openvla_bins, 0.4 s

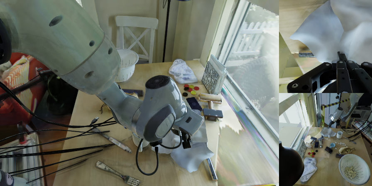R 198 194 636, 44 66 61, 3 -69 72, 0. Camera 694, -2 -73 -68

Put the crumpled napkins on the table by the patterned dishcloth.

144 67 108 128 125 124 1
